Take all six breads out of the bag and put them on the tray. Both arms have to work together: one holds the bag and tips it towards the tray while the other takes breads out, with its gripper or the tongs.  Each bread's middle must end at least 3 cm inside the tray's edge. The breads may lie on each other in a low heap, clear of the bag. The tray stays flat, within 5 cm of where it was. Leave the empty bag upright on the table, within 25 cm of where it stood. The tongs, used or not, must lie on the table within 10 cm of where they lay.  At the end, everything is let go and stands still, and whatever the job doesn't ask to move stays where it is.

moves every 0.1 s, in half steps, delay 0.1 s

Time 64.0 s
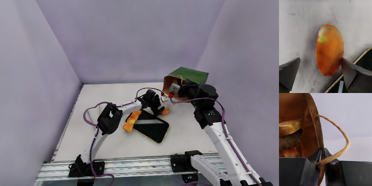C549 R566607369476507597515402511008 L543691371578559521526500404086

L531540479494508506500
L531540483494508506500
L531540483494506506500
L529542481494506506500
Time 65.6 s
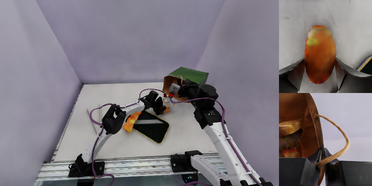C549 R566607369476507597515402511008 L547695371578560519524499403059

L515524483496504504488
L511524484496504504494
L505522488494502504494
L498522490494502506494
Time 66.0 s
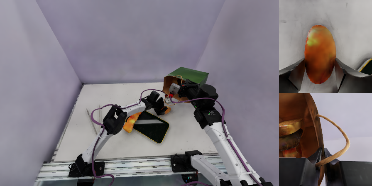C549 R566607369476507597515402511008 L550696370578559518523500403058

L496522492494500506504
L496520492494500506500
L496520492496500504500
L496520492496500504500
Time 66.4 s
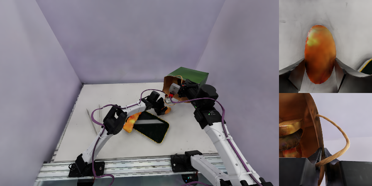C549 R566607369476507597515402511008 L550696370578560518523500403058

L496520492496500504500
L496522492496502504500
L494522492496500504500
L496520492496500504500
L496520492496500504500
L496520492496500504500
L494520492496500504500
L494520492496500504500
L496520492496502504500
L496520492496500504500
L496520492496500504500
L496520492496500504500
L494520492496500504500
L494520492496500504500
L496520492496500504500
L496520492496500504500
L494520492496500504500
L494520492496500504500
L496518492496500504500
L494520492496500504500
L488512489496500504500
L480506489496500504500
L465494484496500504500
L449482482496502504500
L425470475494498506500
L407460472492496506500
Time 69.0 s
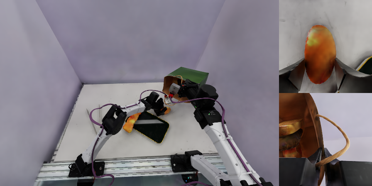C549 R566607369476507597515402511008 L548696368579559518523500403058

L401456468496488504500
L399448475500478500500
L409446476504464498500
L419442478506454494500
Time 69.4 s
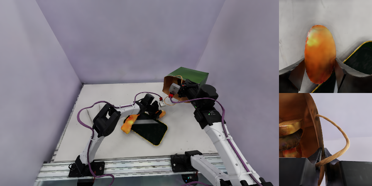C549 R566607369476507597515402511008 L535695360575564518526496404058

L429440481510444492500
L437438481512440491500
L445434478515438489500
L447432478515438489500
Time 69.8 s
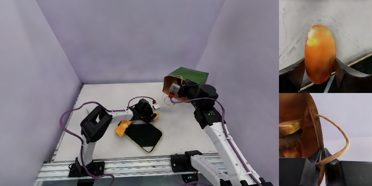C549 R566607369476507597515402511008 L523694353566567533547498412058

L443434479515436487500
L439436481515434487500
L435444481515434489500
L431450477512434491500
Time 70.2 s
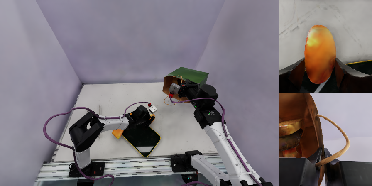C549 R566607369476507597515402511008 L516690345556565551567500426058

L433462481512438491500
L437470485512442493500
L446484498510452492500
L458494506510462492500
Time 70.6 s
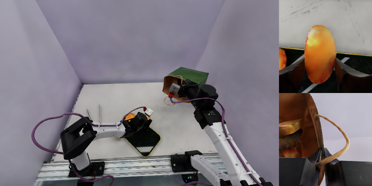C549 R566607369476507597515402511008 L509689339543564564582502443058

L465496510508472492500
L469502511508480496500
L471508511506484498500
L471512511506488500500
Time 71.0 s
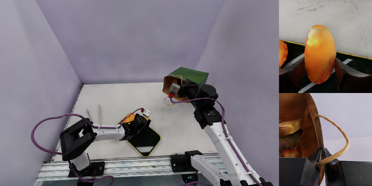C549 R566607369476507597515402511008 L507690338539561569587500451058

L472516509506488502500
L474518509504490504500
L474522509504490504500
L474528509502490506500
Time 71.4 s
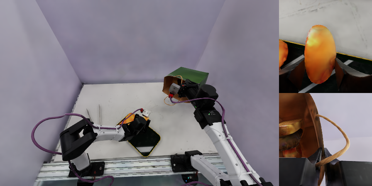C549 R566607369476507597515402511008 L507690339539559571588499452058

L472530507502492506500
L472528503500492508520
L470528501498492508520
L470526501498492508516
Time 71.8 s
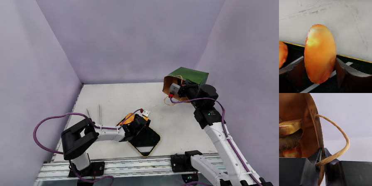C549 R566607369476507597515402511008 L507692339539558572588499453068

L476512505500492506500
L480502507502494502500
L480500507502494502500
L482500507502494502500
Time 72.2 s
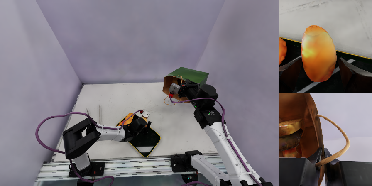C549 R566607369476507597515402511008 L506694338538560571588500453077

L482500507502494502500
L482500507502494502500
L482500507502494502500
L482500507502494502500
L482500507502494502500
L486498507504494502500
L492494508504496500500
L496492508
